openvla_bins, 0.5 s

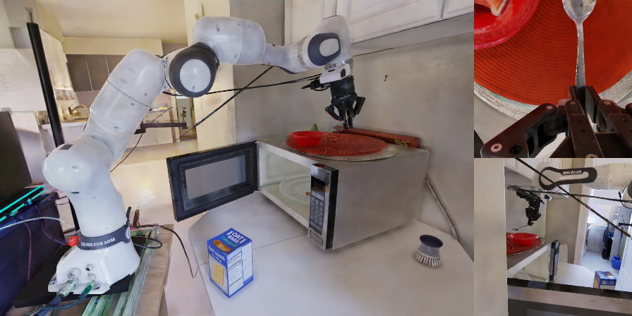R 391 -114 815, 30 90 32, 95 -30 -6, 14. Camera 537, -4 -96 -27

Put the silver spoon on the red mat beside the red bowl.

133 155 133 129 129 129 1
